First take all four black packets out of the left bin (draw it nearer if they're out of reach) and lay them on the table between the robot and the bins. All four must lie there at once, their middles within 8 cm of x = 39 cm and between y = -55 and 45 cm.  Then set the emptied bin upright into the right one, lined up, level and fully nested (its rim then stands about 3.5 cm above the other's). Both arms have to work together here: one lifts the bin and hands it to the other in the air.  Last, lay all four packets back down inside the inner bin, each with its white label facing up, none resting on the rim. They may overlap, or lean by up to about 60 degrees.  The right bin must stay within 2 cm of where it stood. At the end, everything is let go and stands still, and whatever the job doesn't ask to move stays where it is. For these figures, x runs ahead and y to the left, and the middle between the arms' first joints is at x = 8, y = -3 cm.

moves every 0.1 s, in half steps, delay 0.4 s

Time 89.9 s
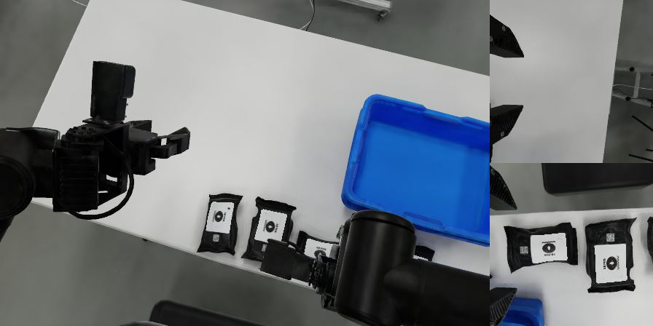C572 R545721274510597522526476593089e596621238 L471688327527581552595485474058e403644237

R496500508
hold
hold
hold
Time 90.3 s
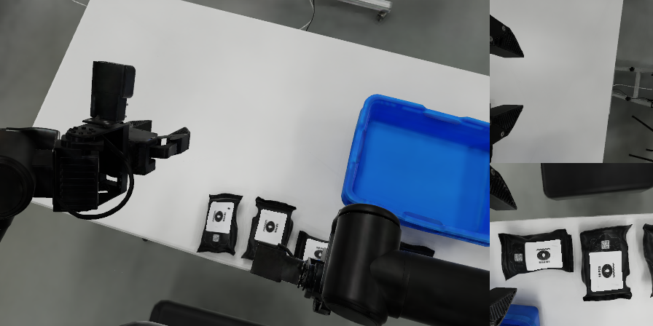C572 R541723273511597520527478594089e593622240 L471688327527581552595485474058e403644237

R505526509
R507552514
R515566512
R513566513
R513560513
R510550509
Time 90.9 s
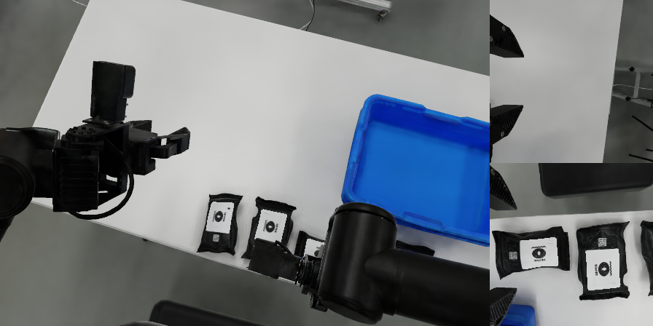C572 R541726275511597521527477594089e592623241 L471688327527581552595485474058e403644237

R508542506
R504526501
R504520499
R501522502
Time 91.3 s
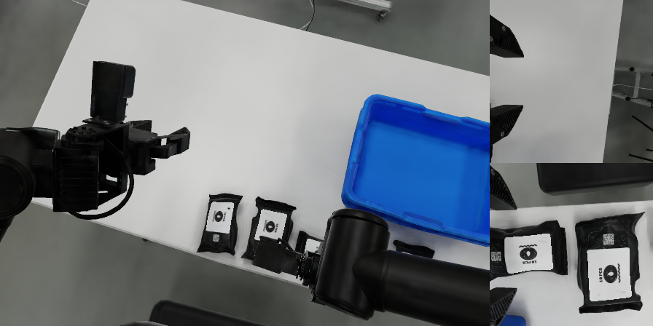C572 R543738278511597521527477594089e589624243 L471688327527581552595485474058e403644237

R503522501
R502518499
R503516501
R502516499
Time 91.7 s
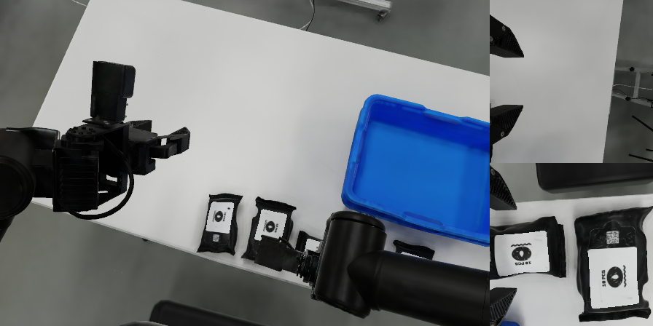C572 R544744279511597521527477594089e586626244 L471688327527581552595485474058e403644237

R502516499
R502516499
R502510499
hold
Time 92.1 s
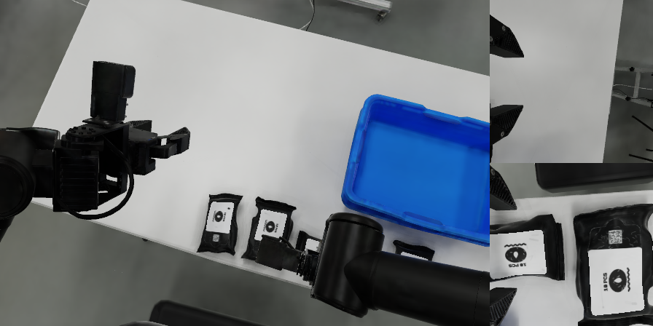C572 R544747280511597521527477594089e585627244 L471688327527581552595485474058e403644237

R499500498500502500460
R499500498500502500460
R499500498500500500460
R500500500500500500460
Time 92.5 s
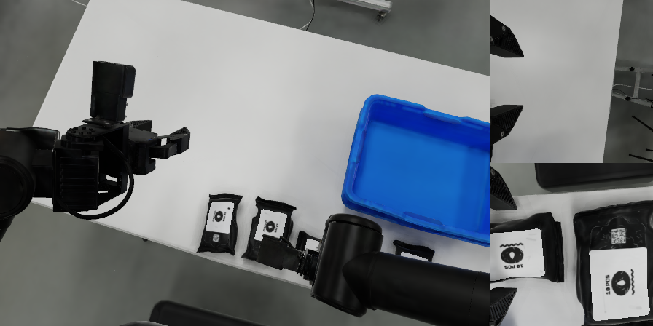C572 R545749280511597520527477594089e584627244 L471688327527581552595485474058e403644237

R500500500500500500460
R500500500500500500460
R499454496
R498406494
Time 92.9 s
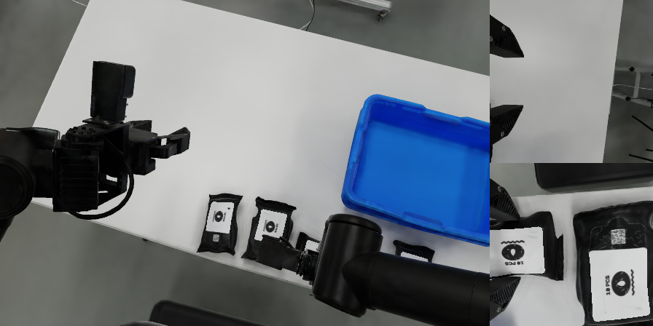C572 R544749280512597520527477593068e584628244 L471688327527581552595485474058e403644237

R494378508
R496374514
R517384526507500502490
R535392541509500501490
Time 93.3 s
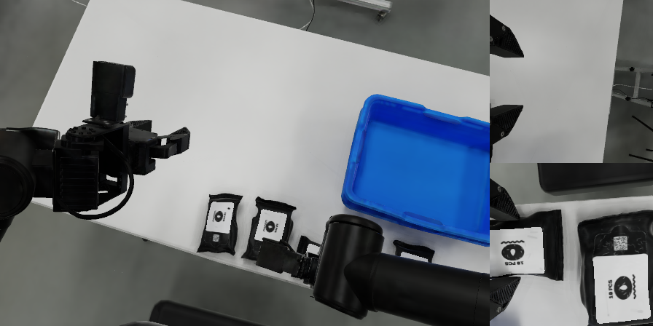C572 R545744277512597519527478594068e586626243 L471688327527581552595485474058e403644237

R532434531
R509472520
R501496504
hold
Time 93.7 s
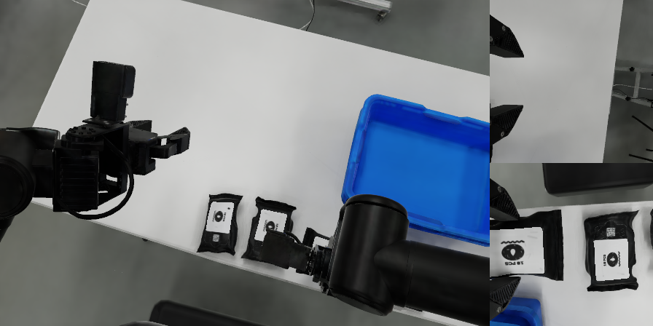C572 R546722278512597520527477594068e595618243 L471688327527581552595485474058e403644237

R501498502
hold
Re498492507
Re499492509
R504498505
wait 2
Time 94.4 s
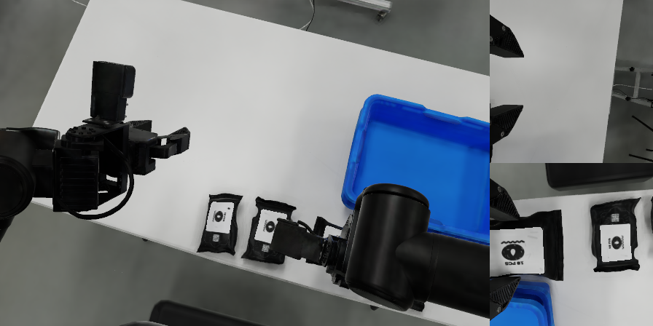C572 R549716281512597522527475593068e598614243 L471688327527581552595485474058e403644237

hold
R522492516
R544482529504500499490
R564482544507500496490
R562490540505500496490
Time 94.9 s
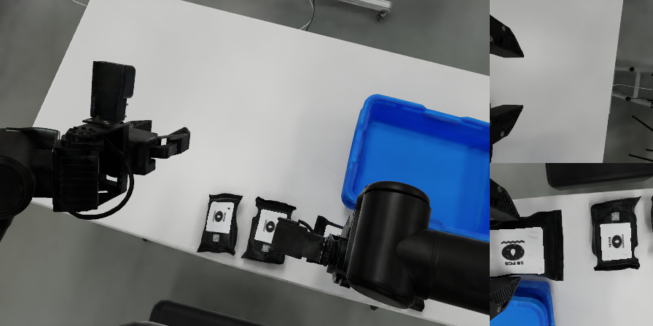C572 R549716282512597522527475593068e599612244 L471688327527581552595485474058e403644237

R567496541505500496490
R567496543507502496490
R567498541505502496490
R564498539506500498490e516468497
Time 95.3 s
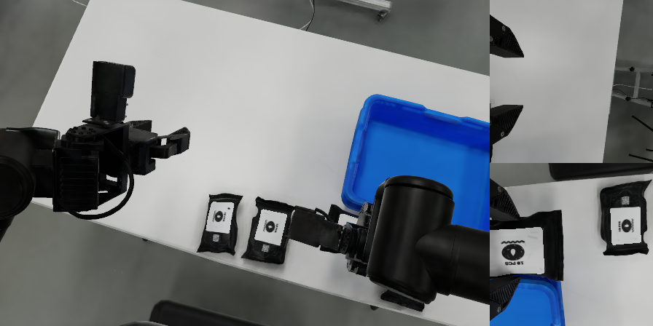C572 R557714287512596525527473593068e602607244 L471688327527581552595485474058e403644237

R569498540505500496490
R569498540505502496490
R567498541505502496490
R566500539505502496490
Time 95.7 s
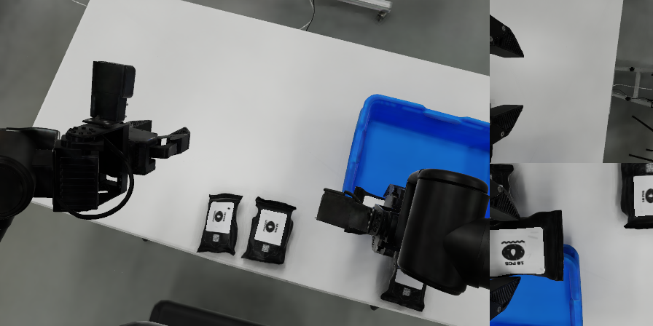C572 R568713296513595529526469591068e606600243 L471688327527581552595485474058e403644237

R567498541506502498490
R566498539506502498490
R568498538505502496490
R566500539505500496490
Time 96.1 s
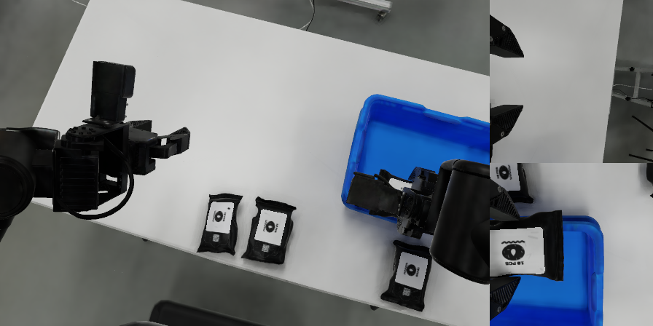C572 R580713304515594532525465590067e608596242 L471688327527581552595485474058e403644237

R567500541505500496490
R566500539506502498490
R564500539506502498490e502508493
R565502537505502496490
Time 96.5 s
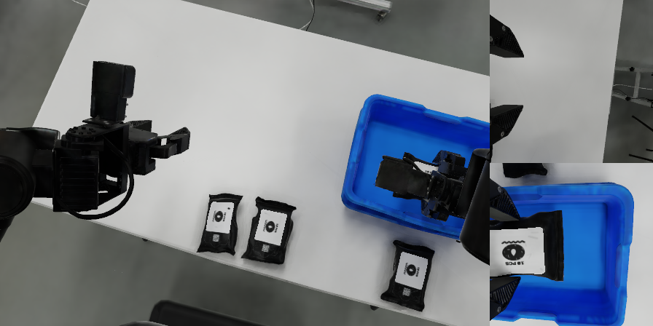C572 R592713312516592536525461589067e609594241 L471688327527581552595485474058e403644237

R560518532
R555530532504502499490
R540548524
R530562513502500499490
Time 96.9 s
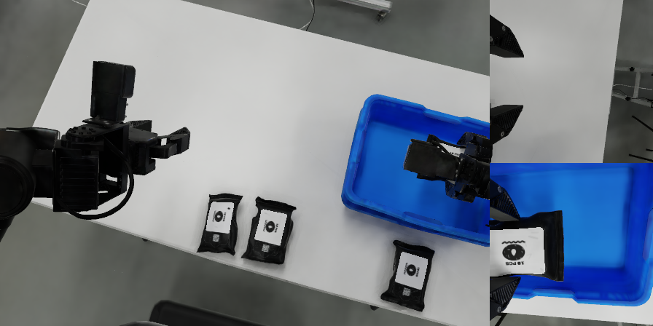C572 R605713321518590540524457587067e609595241 L471688327527581552595485474058e403644237

R511568502
R505560496
R498550494
R499530496
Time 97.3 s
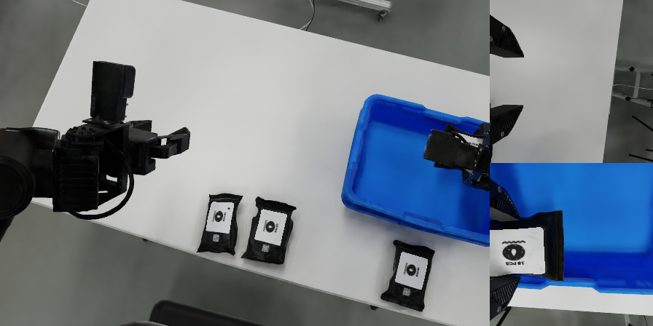C572 R615719328519589542524454586067e606600243 L471688327527581552595485474058e403644237

R499524496
R500522500
R497524499
R499522496
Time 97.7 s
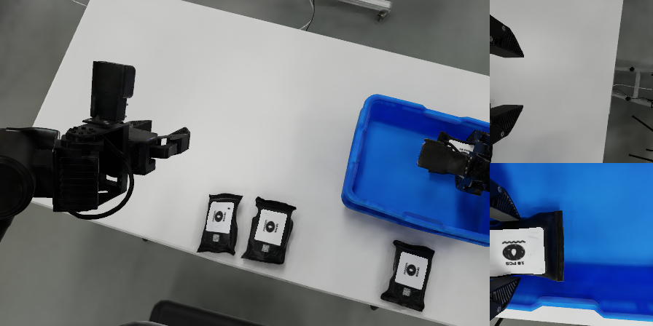C572 R616729328519589542523455586067e600608246 L471688327527581552595485474058e403644237

R499518496
R499518498
R500516500
R497516499
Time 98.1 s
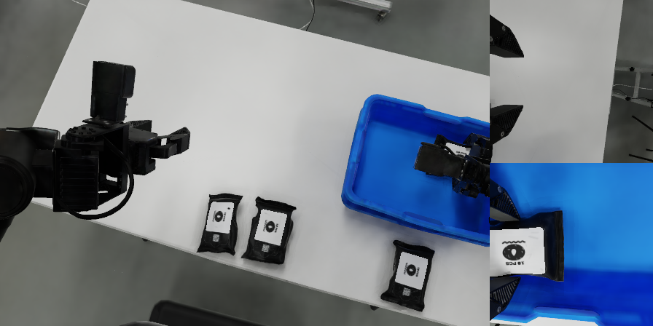C572 R616733328519589542523455586067e597612246 L471688327527581552595485474058e403644237

R497512497500502500515
R497506497500502500515
R497504497500500500513
R497502499501500502506
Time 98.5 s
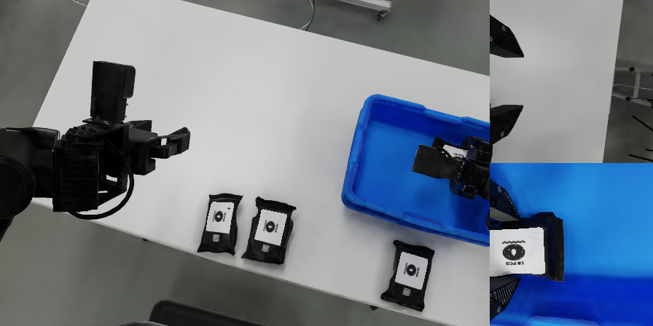C572 R616736328519589542523454586067e594614247 L471688327527581552595485474058e403644237

hold
hold
hold
hold
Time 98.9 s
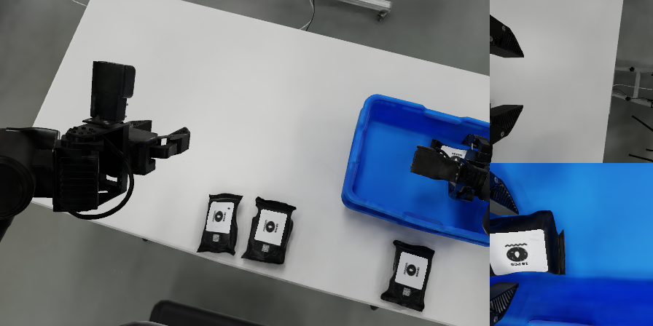C572 R616737328519589542524454586081e594615247 L471688327527581552595485474058e403644237

R501454496
R499408490
R483382493504504505500
R463386490507508508500
R441426482509514514508
R435458482508516518508
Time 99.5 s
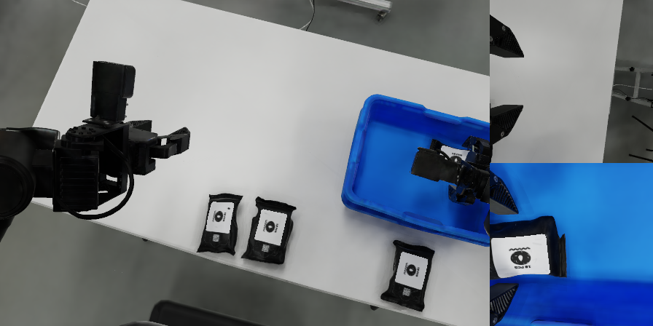C572 R615733325519589541524455586081e598611245 L471688327527581552595485474058e403644237

R429484478507516521507
R432494475508518518500e511518469
R430500469508520518500e508524468
R426502468507520521500
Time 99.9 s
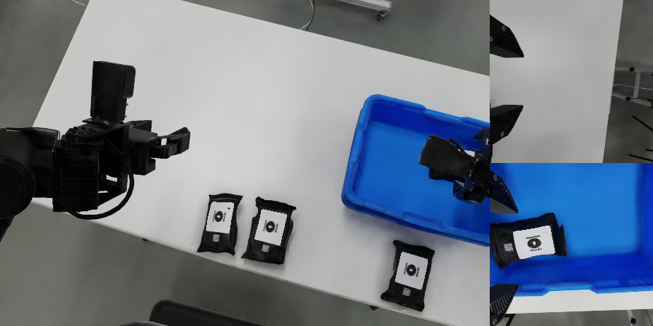C572 R608716322517589543535454581085e610598238 L471688327527581552595485474058e403644237

R428502470506518519500
R431500471506518519500
R430502469506520519500
R433500470506520519500
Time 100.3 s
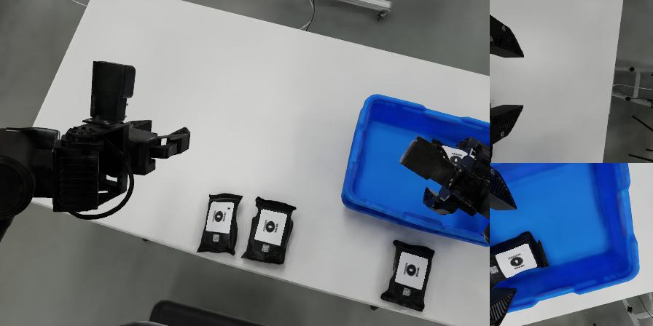C572 R595714317512587547552454572090e612600232 L471688327527581552595485474058e403644237

R428502470506518519500
R430502469506520517500
R430506467504520518500
R426506470502520518500
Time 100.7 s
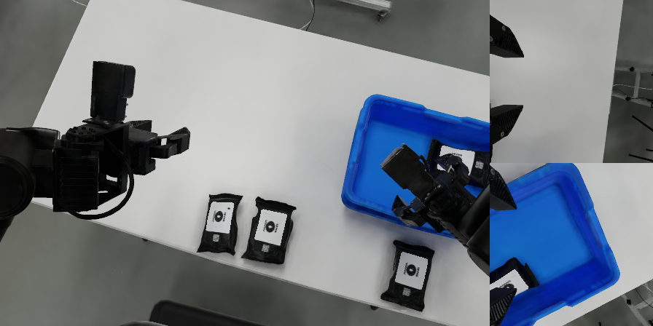C572 R582713312508586550568458561090e612604228 L471688327527581552595485474058e403644237

R428508470501520516500
R426508470501520515500e481542487
R426510468499522515500e477546487
R423512467497522516500
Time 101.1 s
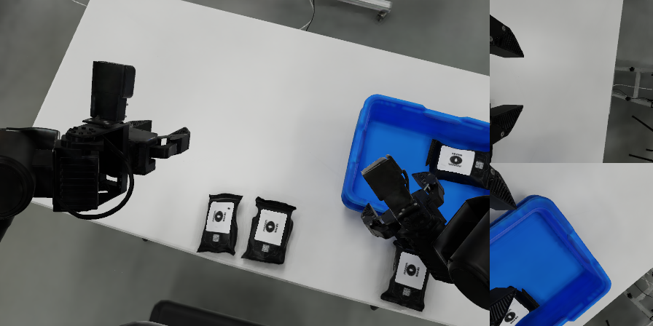C572 R570714306506585553581465547090e611609225 L471688327527581552595485474058e403644237

R426514468496522514500
R426512470496524514500
R426514470494524515500
R428514470494522513500
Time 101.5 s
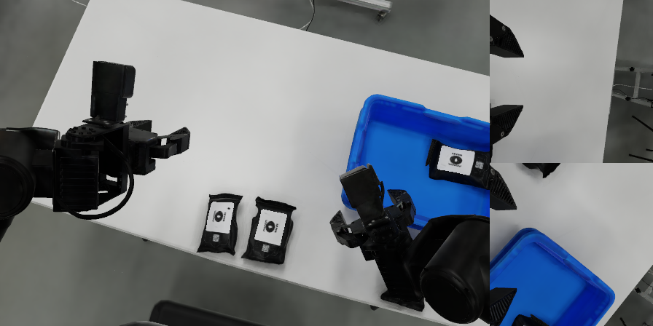C572 R557715301507585552591473533090e608616223 L471688327527581552595485474058e403644237

R429516471494524513500
R428516470494524513500
R430516469494524513500
R430516469494524513500
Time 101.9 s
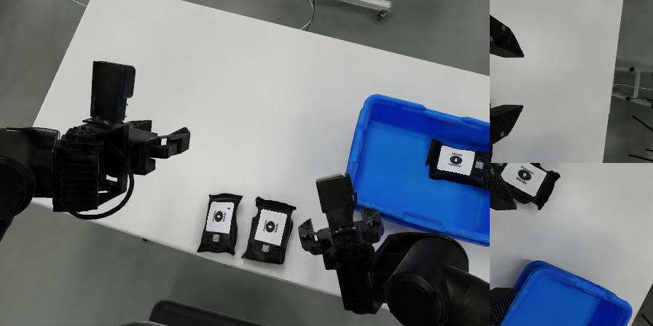C572 R544717295508587548597482516090e602624223 L471688327527581552595485474058e403644237

R435514471493522511500
R442512473495518510500e457538481
R455510479497514510500e464530481
R474508486498508505500
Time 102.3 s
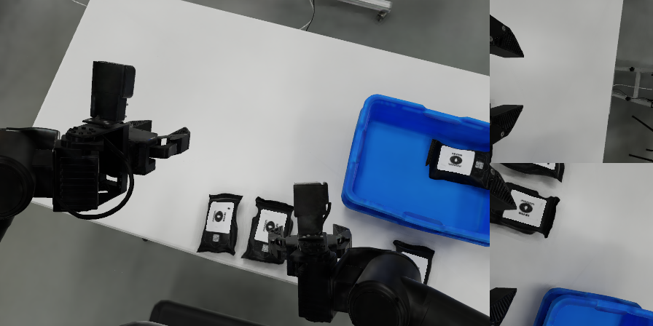C572 R531720290509590544599490499090e594632222 L471688327527581552595485474058e403644237

R480504490497508503500
R479502494499508504500
R476504491498508505500
R480504492497506503500
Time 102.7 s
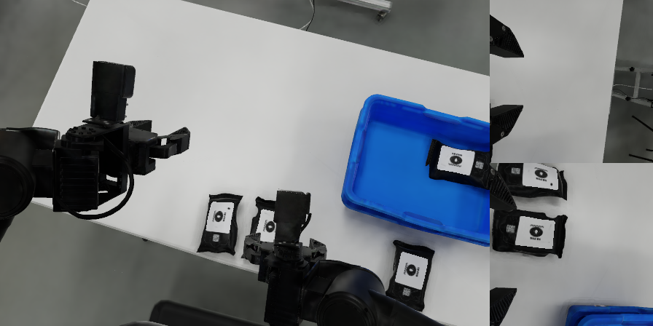C572 R521722285509591540599496488090e587638219 L471688327527581552595485474058e403644237

R481502494499506503500
R484502495
R483504493499504503500
R485504494499506503500
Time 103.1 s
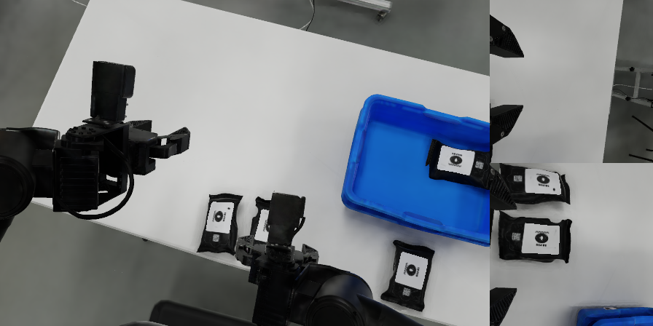C572 R518723284509592538598498482090e584640218 L471688327527581552595485474058e403644237

R490502495
R496500499
hold
hold
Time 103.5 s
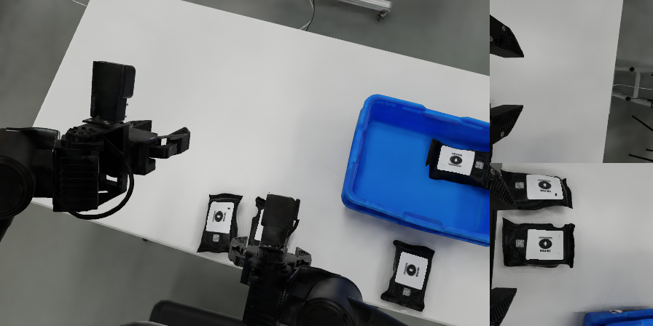C572 R515723283509593537598499479090e582642218 L471688327527581552595485474058e403644237

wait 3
R499524511
R501550521
R506564523
R506562523
R505558521
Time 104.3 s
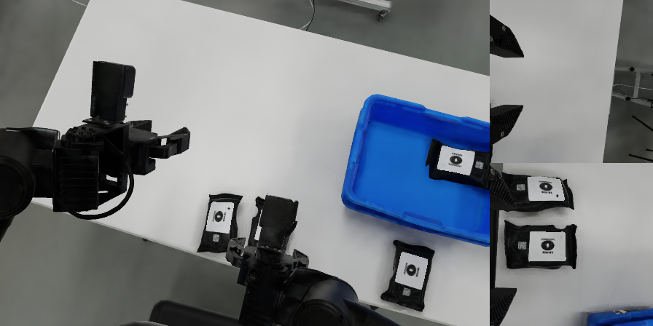C572 R514724283509593536597499478090e580643218 L471688327527581552595485474058e403644237

R506548519
R505538515
R503520509
R501516508
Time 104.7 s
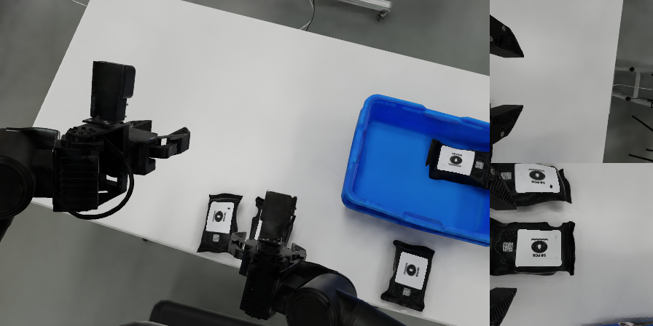C572 R515736287509593536597500477090e576644220 L471688327527581552595485474058e403644237

R499518509
R501520508
R500516506
R502514506
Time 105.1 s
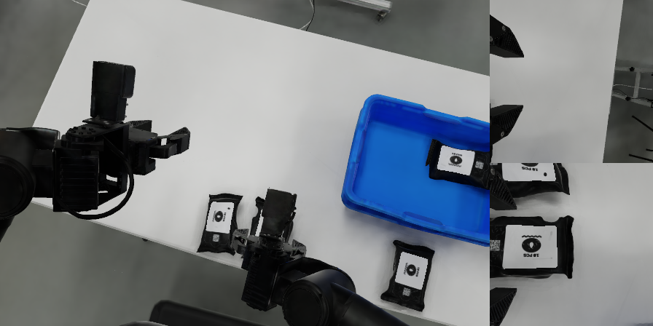C572 R516743290509593536597499477090e572645222 L471688327527581552595485474058e403644237

R500512506
R500512506
R500510506
R501506504
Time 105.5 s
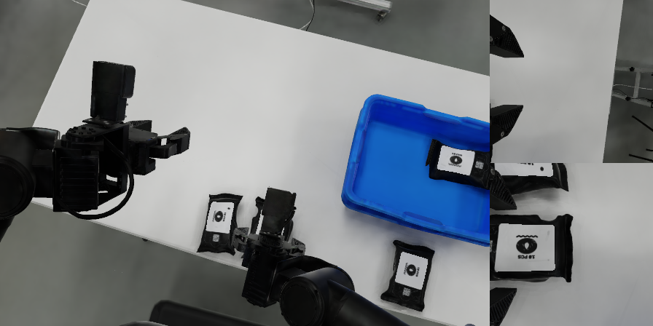C572 R516747291509593536597499477090e570645223 L471688327527581552595485474058e403644237

hold
R499500503501498502460
R499500503501498502460
R502500499500500500460
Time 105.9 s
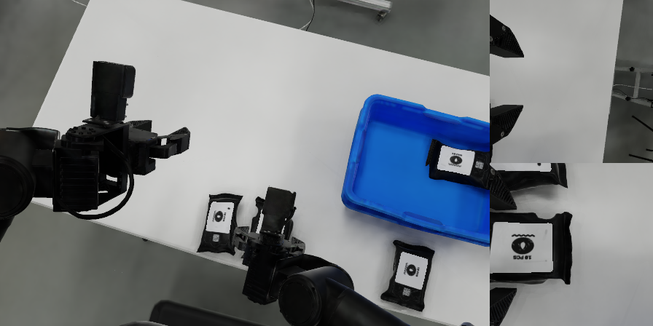C572 R516749292509593536597499477090e569646224 L471688327527581552595485474058e403644237

R501500497500500500460
R501502497500500500460
R499502498500500500460
R498452494500500500460
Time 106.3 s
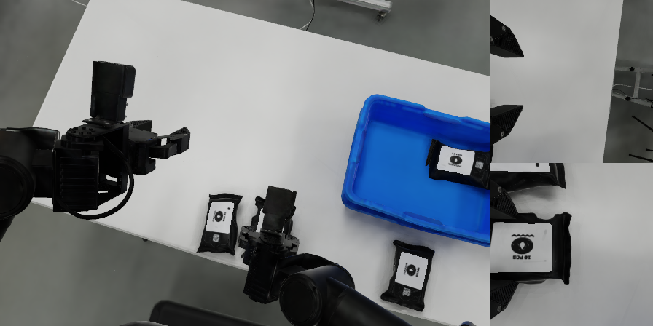C572 R516749293508593537597500478066e569645224 L471688327527581552595485474058e403644237

R496404489
R495376498
R503374501
R533384510
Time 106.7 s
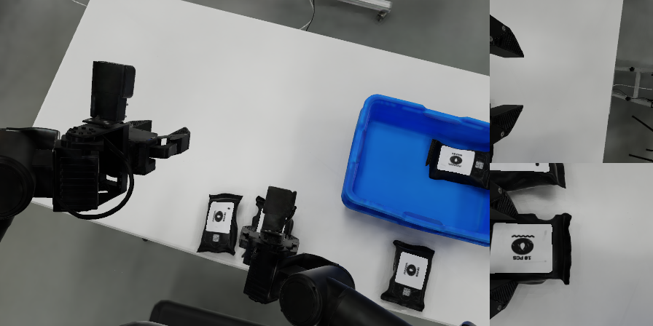C572 R516748292509593536597499478065e570645224 L471688327527581552595485474058e403644237

R556394517e564470482
R548438517e538482487
R515476512
R497498497
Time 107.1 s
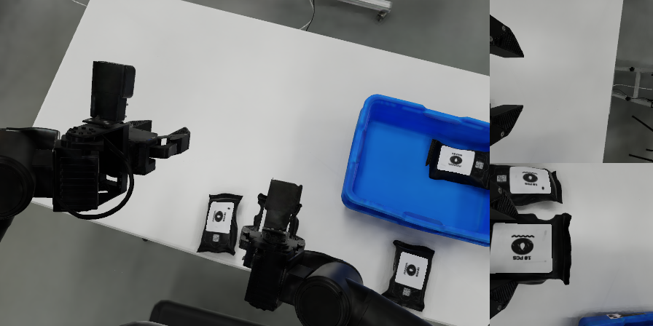C572 R517726289509593535598499478065e580642221 L471688327527581552595485474058e403644237

hold
hold
hold
R527490505
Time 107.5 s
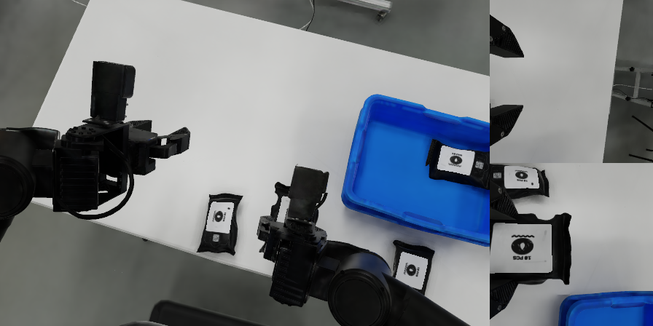C572 R524716291509593537597499478065e588638219 L471688327527581552595485474058e403644237

R554482511
R577484522
R576488525502504499490
R577494522
R575496523
R580496523
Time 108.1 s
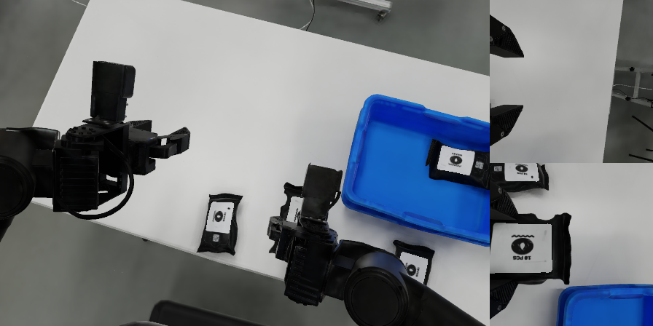C572 R530714291508593536598500478065e592635218 L471688327527581552595485474058e403644237

R582496523
R580496523
R579496522
R579496522501504497490
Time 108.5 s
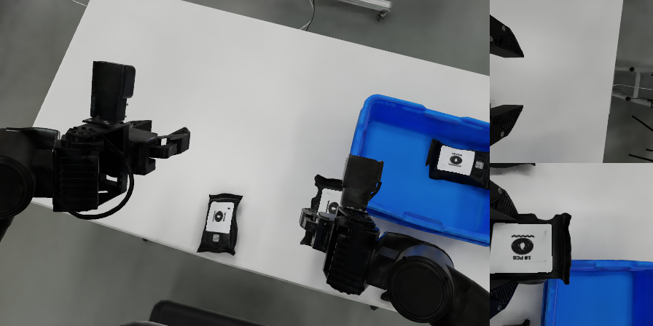C572 R544713294508593536597501477065e599629216 L471688327527581552595485474058e403644237

R582496523e518480490
R579496522
R579498520
R580500517
